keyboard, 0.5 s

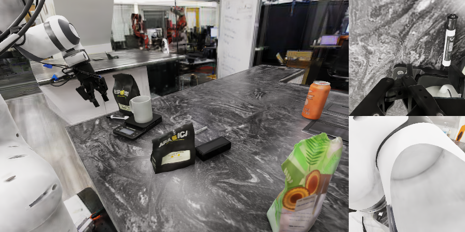R -336 279 715, 33 94 -11, 38 -2 93, 50. Camera 390, -2 45 89, 100 5 0

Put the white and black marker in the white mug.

> a6 f40 w34 i7 q6 l2 x6
